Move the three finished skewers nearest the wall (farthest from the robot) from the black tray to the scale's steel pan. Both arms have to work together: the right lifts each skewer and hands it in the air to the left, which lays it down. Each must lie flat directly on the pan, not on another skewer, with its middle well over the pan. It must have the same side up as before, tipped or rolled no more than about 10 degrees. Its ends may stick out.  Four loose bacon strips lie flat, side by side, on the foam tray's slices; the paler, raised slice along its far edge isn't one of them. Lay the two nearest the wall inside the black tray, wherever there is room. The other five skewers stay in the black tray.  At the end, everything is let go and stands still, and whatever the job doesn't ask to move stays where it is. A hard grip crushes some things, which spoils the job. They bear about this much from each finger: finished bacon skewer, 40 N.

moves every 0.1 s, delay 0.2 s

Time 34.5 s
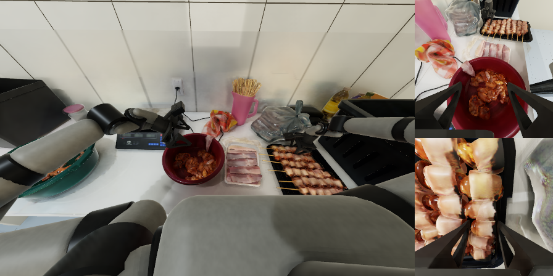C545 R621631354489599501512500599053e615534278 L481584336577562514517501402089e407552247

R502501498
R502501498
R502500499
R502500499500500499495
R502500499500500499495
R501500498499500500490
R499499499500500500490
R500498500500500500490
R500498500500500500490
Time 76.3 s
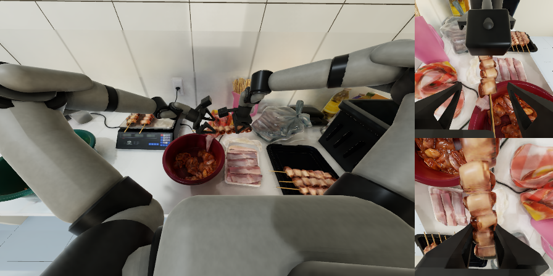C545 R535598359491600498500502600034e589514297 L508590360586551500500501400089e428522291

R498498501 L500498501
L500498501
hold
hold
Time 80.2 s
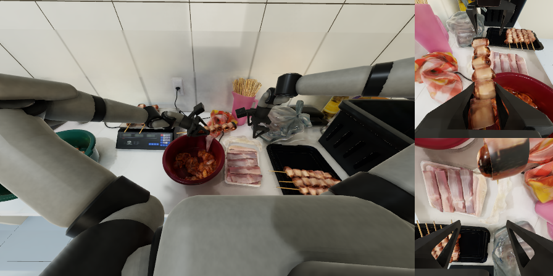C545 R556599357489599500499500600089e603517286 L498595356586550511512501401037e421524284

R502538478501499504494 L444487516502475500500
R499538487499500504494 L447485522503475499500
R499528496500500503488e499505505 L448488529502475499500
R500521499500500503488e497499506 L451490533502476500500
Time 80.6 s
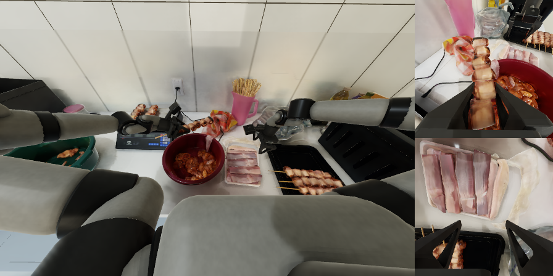C545 R561613345482598499498500600085e613527278 L473594360577551538544500410037e410526269

R500508501500500502488 L451494539502475501500
R500500503501500500488 L451499542501474501500e502509508
R500499502500500500488 L457506539499475500500e506505516
R500499501500500500494 L458514534497474500500
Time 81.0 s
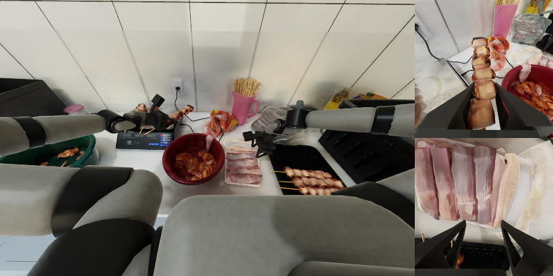C545 R561621344478598499498501600066e613529279 L453590375559548565573502432037e408528265

Re496490504 L466513529497475501500
Re496488505 L473506527499476501500
R501498501 L480501522501476501500
R499498501 L483501516501475501500
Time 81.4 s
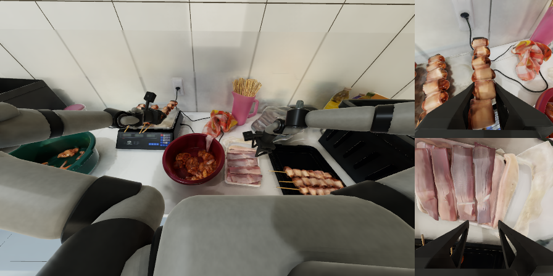C545 R561621345478598499498501600057e612528280 L437594388531550581593500464037e412529273

L494502507500487501500
L499501503
L499497502
L499496502
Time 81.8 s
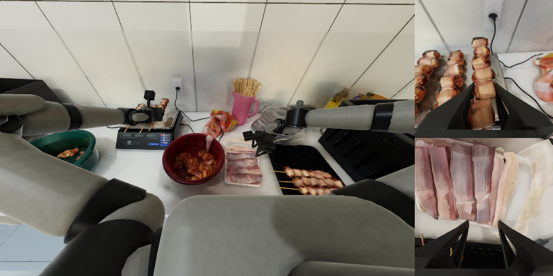C545 R561621345479598499498501600057e612527280 L432594393508550586599500490037e415528279

L500497502
L500497502
L500497502
L501497501
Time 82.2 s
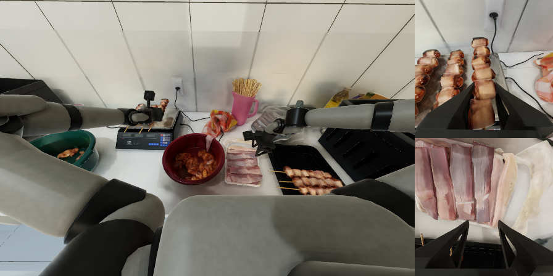C545 R561620345479598499498500600057e611526281 L431595393508550586600501490037e415528279

L501498501
hold
hold
hold
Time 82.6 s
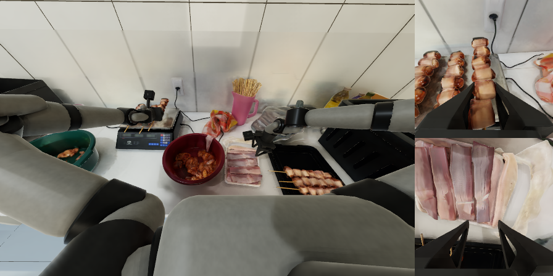C545 R561620345479598499498500600057e611526281 L431594394508550586599501490037e415528279

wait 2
R501501500500500500494 L500502500
R501503500500500500494 L500505499
R500504499500500499488 L500506499
R500506499500500499488 L500507499
R500507498499500500492 L500507500
R501506499e496495505 L500506500
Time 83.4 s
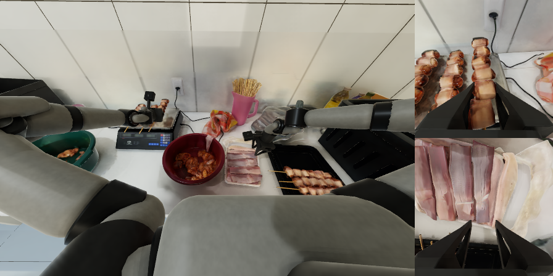C545 R561621345479598500497500600043e611526281 L431596394508549587599501490037e416529279

R501505501e495493506 L500506499
R502504501 L500506499e504496505
R501502503 L500505500e504495506
R501503502 L499507499
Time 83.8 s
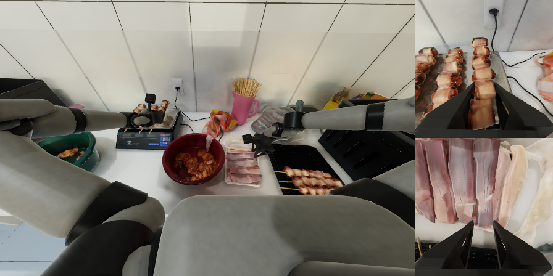C545 R561625344479598498498501600038e610525283 L432598394509549587599501490037e416530280

R501505501 L500507499
R500506499e495496505 L498508499
R500505500e494494506 L498509498
R501505500 L499508499
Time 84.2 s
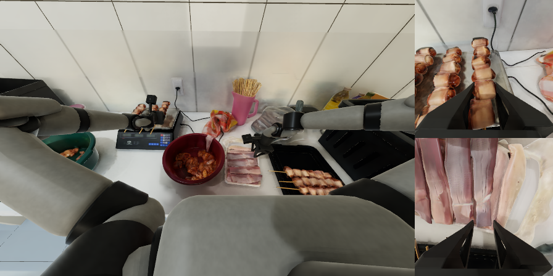C545 R561626344479598499498501600038e609525284 L432600394509549587599502489037e417530282

R501502503 L499506499
R501503502 L500506500
R501504500 L500507500e504497506
R500504499e495495505 L500506500e504496506
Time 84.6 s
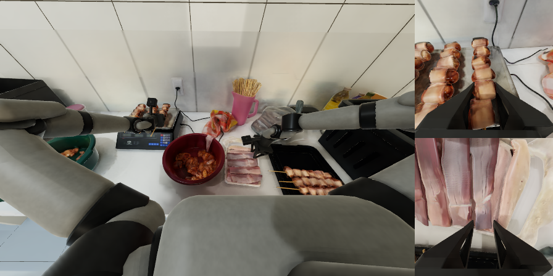C545 R561627345479598499498500600038e608524285 L431604394509549587599502489037e418531283

R501504501e494494506 L499505498
R501505500 L499501498
R501505501 L498501498
R500500500 L500500500500500500500
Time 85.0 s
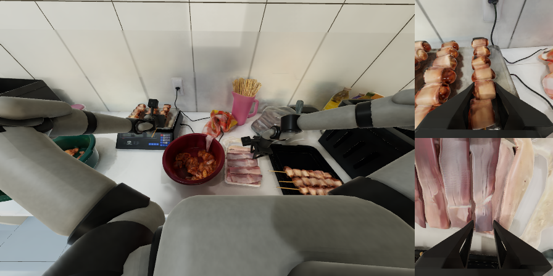C545 R560629344478598499497501600038e606524287 L432605394509549587599501489037e419531284

R500500500 L500500500
hold
hold
hold
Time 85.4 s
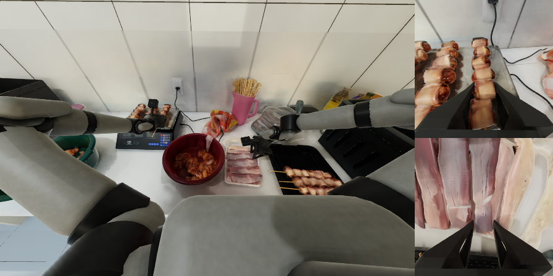C545 R560629345479598499497501600038e606523287 L432605394509549587599501489037e419531284

R500500500500500500495 L499500499500500500522
R500500500500500500495 L499500499500500500522
R500501499500500500491 L499501499499500500514
R500501499500500500491 L500502499
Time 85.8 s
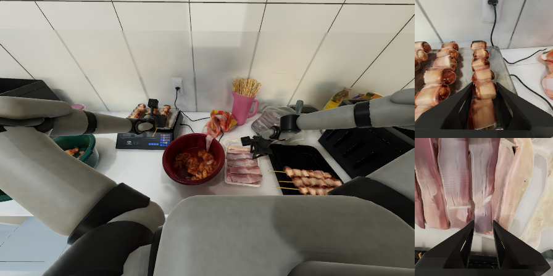C545 R560629345479598499497500600035e606523287 L432605395509548587599501489050e419531284

R500501499500500500491
R500501499499500500491
R500501498499500500495
R501500499499500500495
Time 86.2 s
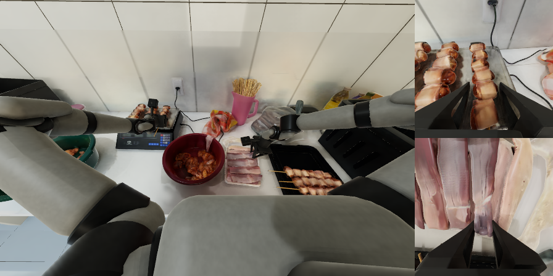C545 R560629345479598499497500600031e606523287 L432605395510548587599501488057e419531284

R502489499500500500495 L499489496
R502478499500500500505 L499478493
R503462500 L500462489
R503451503 L499454487
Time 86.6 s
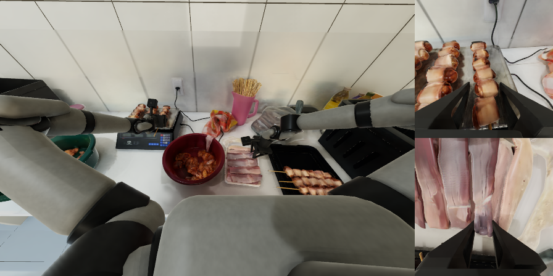C545 R561628344479598499498501600031e606522286 L432604393509549586599501489057e418529283

R504442504 L498456484
R504437503 L499460481
R507434505 L501470483
R511434507501502500500 L502474488
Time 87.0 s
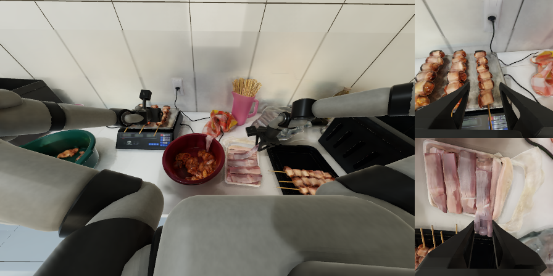C545 R563610344479598498498501600031e608514279 L430590386509550586599501489057e413523273

R526461517501503500500 L502483495
R540488526502504500500 L503490500
R550516518500506500500 L503495500
R547528505499504501500 L503496500e505488504
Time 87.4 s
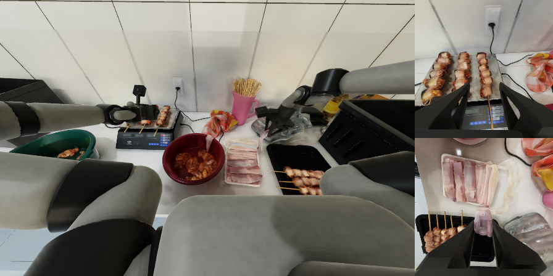C545 R570591349479598500500500600032e610507272 L429584382509549587599501489057e410521266

R542531498499502499500e514524495 L503496500e506485505
R541528498499501497500e511521496 L503496500
R538527498499500497500 L503497500
R540528497499500497500
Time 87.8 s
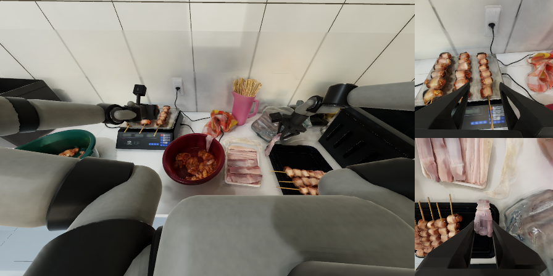C545 R589602352481598501506500600032e614515271 L430583382508549587599502489057e412518267

R539529496500500496500 Le506488505
R539529496500500496500 Le507487506
R539528497500500496500
R541529498500500496500 L500497501
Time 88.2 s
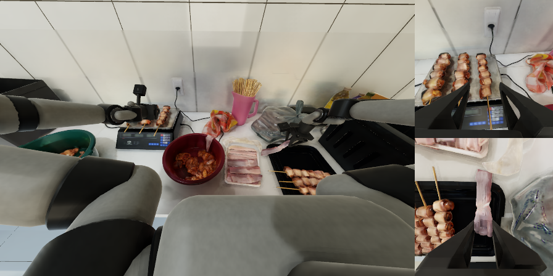C545 R605614351487599500505501600032e616522271 L430583382509549587599501489057e412517268

R541528497499500496500
R541525497499500496500
R539519498500499495500 Le505490505
R536516498500499495500 Le506490505
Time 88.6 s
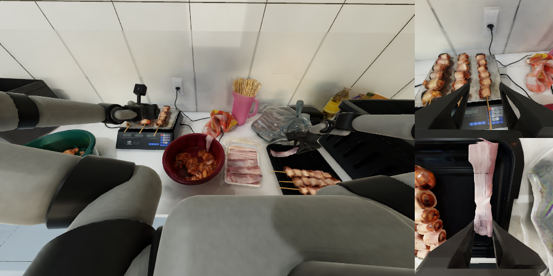C545 R622627350491600499507501600032e617530273 L430583382509549587599502489057e413515268

R527511499500499496500
R522507501500499496500
R510502502500499497515
R504499502500500498514
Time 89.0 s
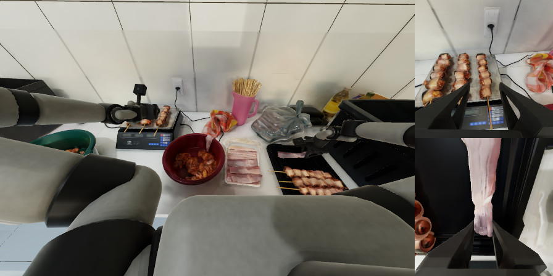C545 R636633349497600499506501600032e617536275 L430583382509549587599502489057e414513269

R501498501500500499509
hold
hold
R500498501
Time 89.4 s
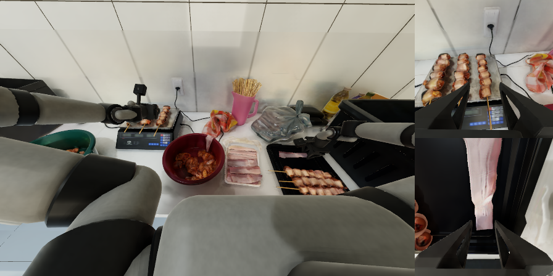C545 R637634349499600499506501600044e616536276 L430583382509549587599502489057e414513269

R497487500500499501500
R494475501500498503500
R484462501501498504500
R476457500501498503500
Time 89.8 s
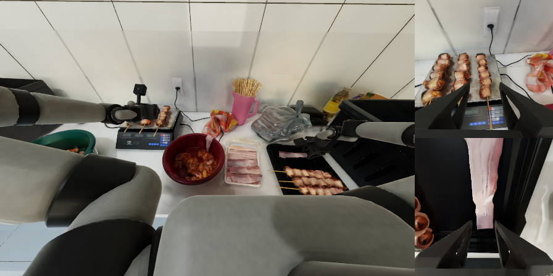C545 R637632349499600499506501600044e617535275 L430583382509549587599502489057e414513269

R457466497501498504514e501467486 Le504494503
R447474495502498504514e498467489 Le504493503
R438484492502497504508
R438488492502498504500
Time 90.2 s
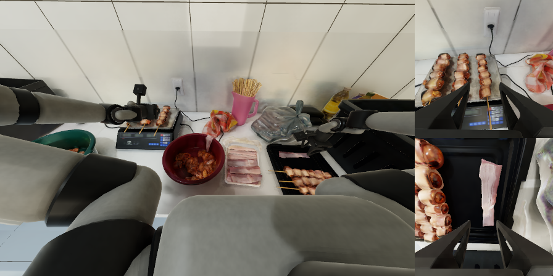C545 R625620346494600498503503600053e618525270 L430583382509549587599501489057e415512270

R438491490501498504500
R439494487501498504500
R439494487501498503500
R438493488501498503500e503506499
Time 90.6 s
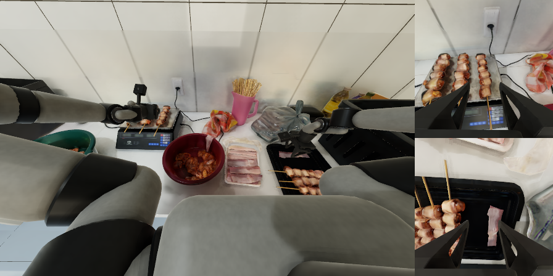C545 R600618341489599499501501600057e617518268 L430583382509549587599502489057e415512270

R441496490501498504500e504515502
R442504486499499505500
R451510487498499505500
R460514489498498504500
